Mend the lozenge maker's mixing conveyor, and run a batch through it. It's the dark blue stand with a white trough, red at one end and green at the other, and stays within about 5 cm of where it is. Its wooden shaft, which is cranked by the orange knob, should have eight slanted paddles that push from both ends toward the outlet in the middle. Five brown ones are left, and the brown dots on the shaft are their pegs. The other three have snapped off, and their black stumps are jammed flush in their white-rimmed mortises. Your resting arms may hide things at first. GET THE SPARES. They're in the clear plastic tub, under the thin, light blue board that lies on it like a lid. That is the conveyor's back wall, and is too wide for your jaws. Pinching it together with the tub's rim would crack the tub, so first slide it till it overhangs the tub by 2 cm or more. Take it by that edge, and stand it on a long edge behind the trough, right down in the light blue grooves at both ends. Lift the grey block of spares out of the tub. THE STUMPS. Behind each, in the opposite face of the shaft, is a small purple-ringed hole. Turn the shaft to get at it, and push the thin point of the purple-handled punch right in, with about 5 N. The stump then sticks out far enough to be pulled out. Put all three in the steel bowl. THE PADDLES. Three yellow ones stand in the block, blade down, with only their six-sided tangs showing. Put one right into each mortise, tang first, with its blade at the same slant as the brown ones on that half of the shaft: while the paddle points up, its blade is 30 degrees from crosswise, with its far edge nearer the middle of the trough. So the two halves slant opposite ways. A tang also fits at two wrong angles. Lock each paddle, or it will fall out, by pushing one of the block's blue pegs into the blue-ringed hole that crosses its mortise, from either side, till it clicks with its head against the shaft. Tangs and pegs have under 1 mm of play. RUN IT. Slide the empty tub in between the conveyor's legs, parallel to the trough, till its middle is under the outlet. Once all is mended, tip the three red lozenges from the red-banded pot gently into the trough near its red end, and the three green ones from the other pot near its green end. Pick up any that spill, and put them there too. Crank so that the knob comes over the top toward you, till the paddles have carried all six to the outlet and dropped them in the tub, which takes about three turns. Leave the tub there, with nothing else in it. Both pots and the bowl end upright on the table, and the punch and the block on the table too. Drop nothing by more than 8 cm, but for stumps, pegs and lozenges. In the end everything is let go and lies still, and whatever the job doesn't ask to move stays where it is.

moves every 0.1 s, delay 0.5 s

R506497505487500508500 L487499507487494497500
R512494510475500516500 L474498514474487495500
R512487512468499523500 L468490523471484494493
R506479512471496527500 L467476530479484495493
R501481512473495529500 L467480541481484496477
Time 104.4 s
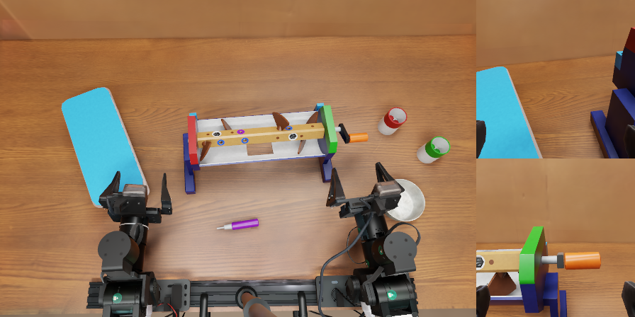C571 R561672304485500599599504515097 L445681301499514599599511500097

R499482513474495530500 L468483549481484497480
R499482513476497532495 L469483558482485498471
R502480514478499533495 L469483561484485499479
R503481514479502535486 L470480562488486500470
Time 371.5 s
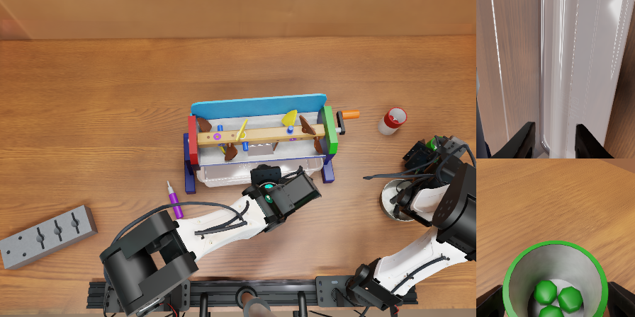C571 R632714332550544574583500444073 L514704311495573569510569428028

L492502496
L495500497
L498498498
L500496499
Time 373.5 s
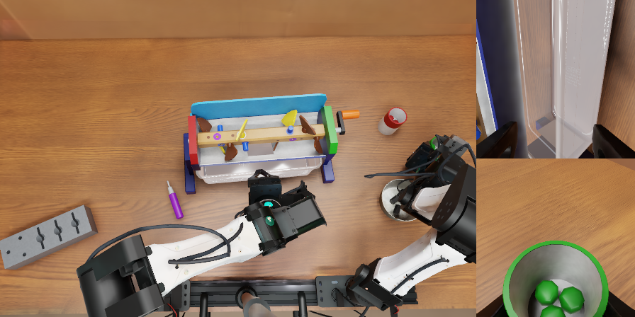C571 R631713331549549572583501444051 L508691299491570570508571430055

R453431506505498507490 L443509478482479451500
R452429506506499508490 L451510477485483453500
R451429506506500509490 L466509477489489457500
R449431505506500511490 L478510479493495462500
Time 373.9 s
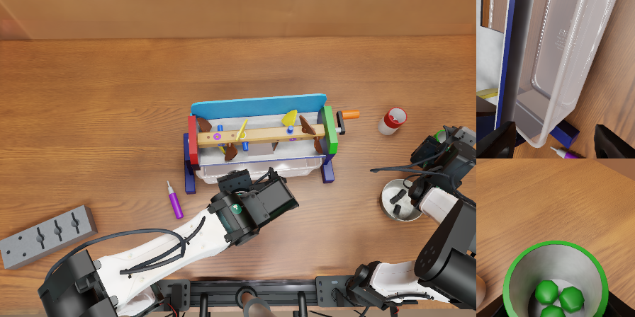C571 R624698330544554572584503446051 L492690298495583556541553426055

R446433504505500512490 L482508481496498465500
R444441504504501513490 L485506484502500468500
R443448506502501514490 L487505486507500470500
R444455504502502515490 L490505489512501471505
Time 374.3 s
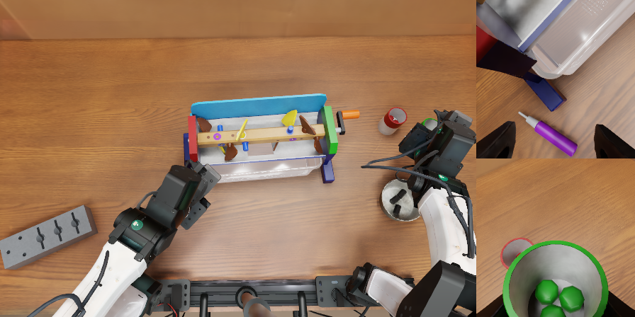C571 R606681330534562571586510450051 L467691293518584552581518444055

R444459505502502515490 L492505491516501473505
R443468504500502515490 L503498495515506480500
R442473504500501516490 L512493499512509487500
R441480504500501516490 L513489502510509492500
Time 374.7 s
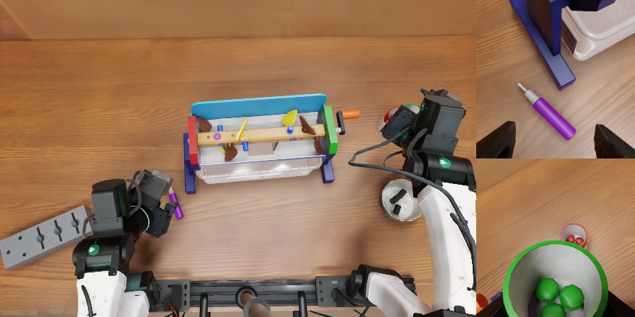C571 R588667330523569569586518453051 L455695289531577556591494458055

R440485502499501516490 L510492501506506494500
R436490501498501517490 L507495500504504494500
R432493502497501518490 L506496500503503494500
R432499502497501519490 L505497500502502495500
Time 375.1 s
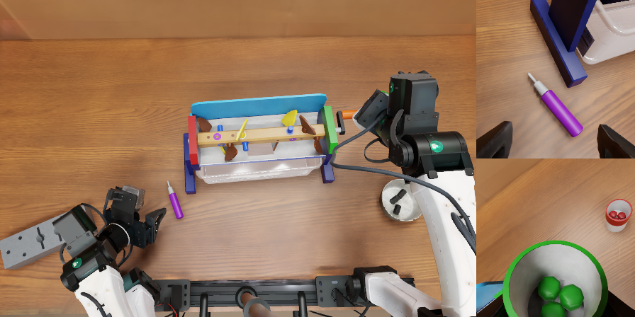C571 R565655331509574566584531454051 L449698287542563566590479463059

R433504502497500519490 L504498500501501497500
R454517502498501515490 L502499500
R474527503499502511490
R491525499498502506490
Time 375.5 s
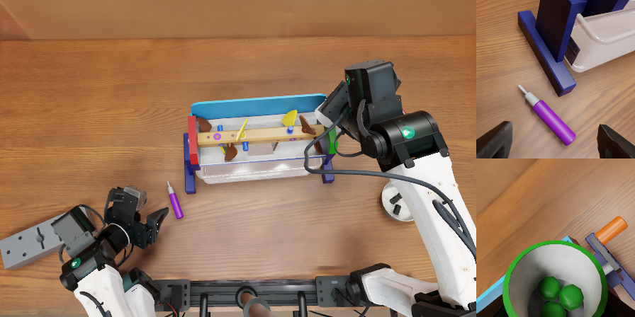C571 R547653331497577564580540455051 L450697287545559567589479459059

R497519494497501502490
R497505495
R497502496
R497502495
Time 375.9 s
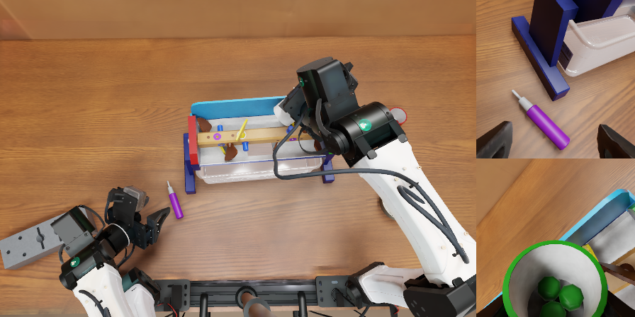C571 R528656333484576562572552455051 L451696287548556567587477457059

R497501496
R497500496
R498498497
R499497497
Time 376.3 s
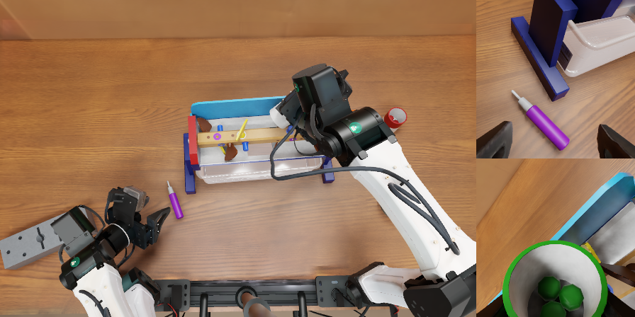C571 R527661333484577561570553452051 L451696287548556567587477457059

R500496498
R500497499
hold
hold
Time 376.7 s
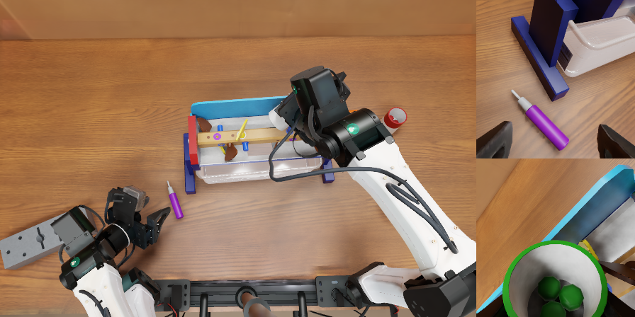C571 R527662333483578560570553452051 L451696287548556567587476457059

hold
hold
R503499501495500510490
R506498502491501520490
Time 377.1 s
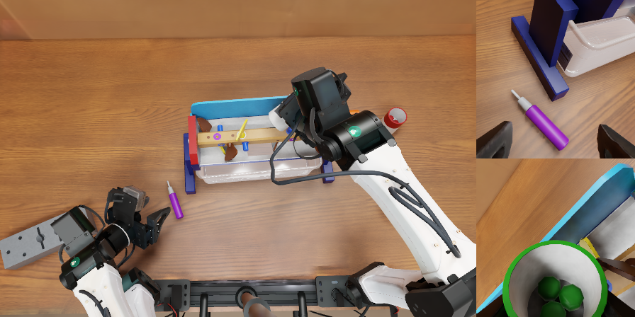C571 R527661332482577561570554453051 L451696287548556567587476457059

R506497502489501527490
R503495500488500529490
R497500498487498529490
R494504499486497529490
R495504499486497527490
R496503499486497526490
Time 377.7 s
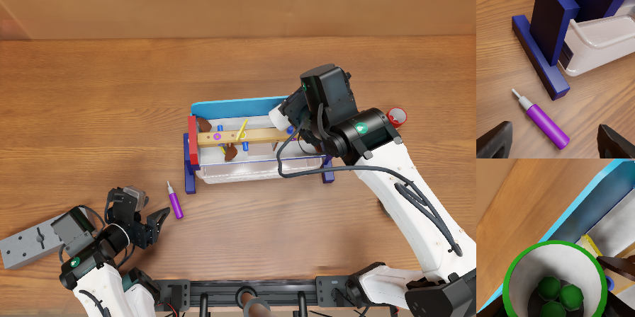C571 R528661333475578558564558449051 L451696287548556567587476457059

R496504500487497523490
R497506501488498520490
R497506501489498518490
R499505501490498517490
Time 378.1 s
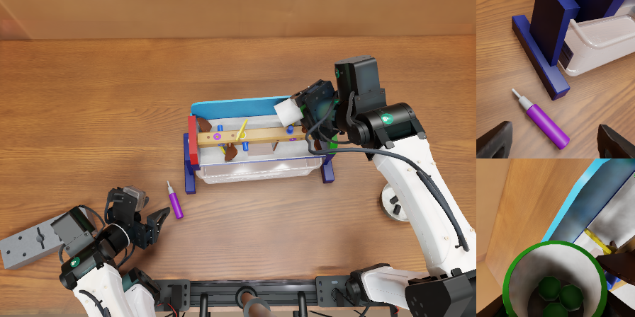C571 R530660333452573549543568441051 L451696287548556567587476457059

R500505502490499517490
R501505502490499517490
R502505502489499517490
R503505502489499517490
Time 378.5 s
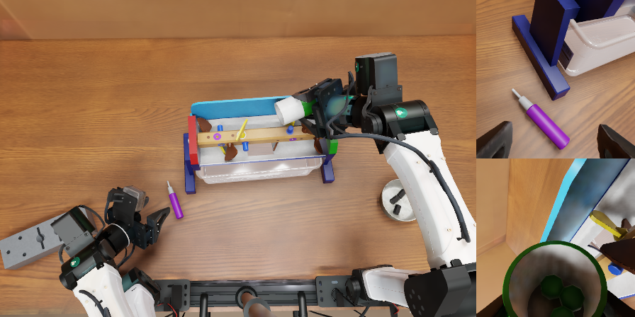C571 R529659333439567543532570436051 L451696287548556567587476457059

R502504503490498517490
R502503502490498516490
R502501501491498516490
R503499501492499515490
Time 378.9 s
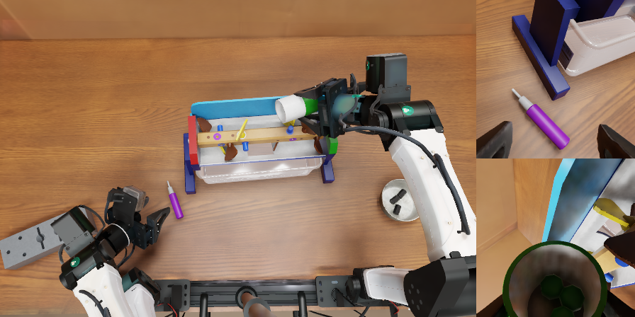C571 R530659334429558539520570431051 L451696287548556567587476457059

R500498499492498515490
R498499497492497515490
R498501498493497511490
R500503499494498508490
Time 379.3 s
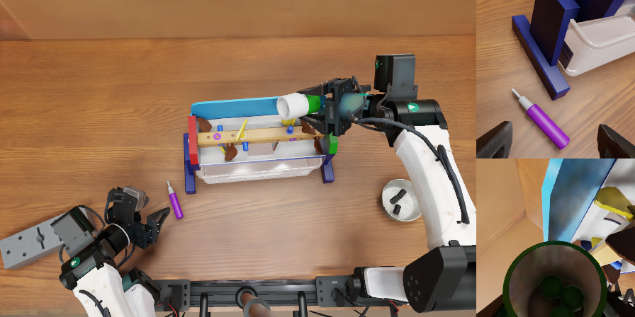C571 R530658334422551535512568428051 L451696287548556567587476457059

R502504501495499505490
R503505502495500504490
R503506503496500503490
R504506503496500503490
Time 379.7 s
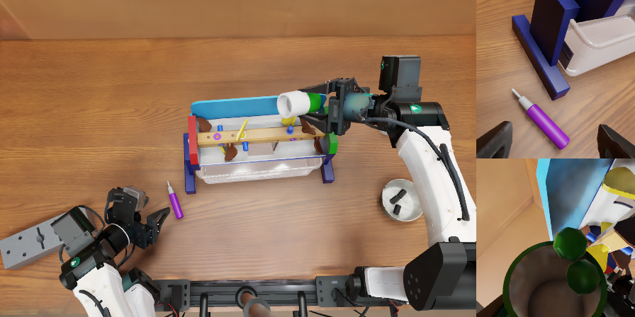C571 R530656333415542532504566425051 L451696287548556567587476457059

R503506503497500502490
R501504501
R500502500
hold
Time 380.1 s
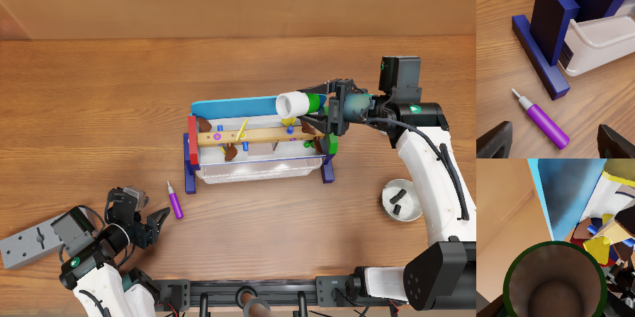C571 R529655333414540531503566425051 L451696287548556567587476457059

hold
hold
R494488498510500485490
R488475496521500469490
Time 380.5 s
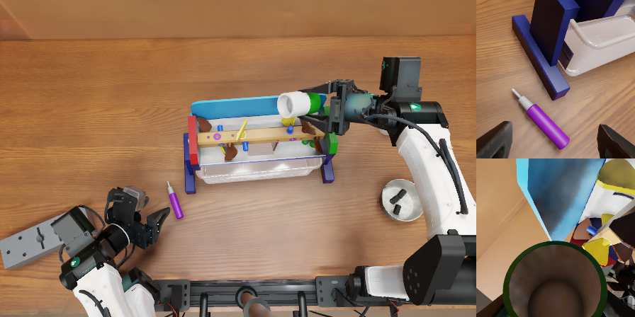C571 R530657333413539530502563423051 L451696287548556567587476457059

R488471499532501453490
R493468502540501443490
R507474504541505438490
R519479509540508435490
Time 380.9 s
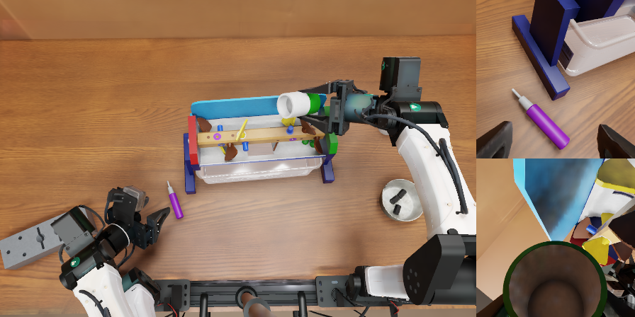C571 R530658333414541529503562421051 L451696287548556567587476457059

R540480510534510442490
R557477509529511450490
R580471508525512461490
R592469505522510469490
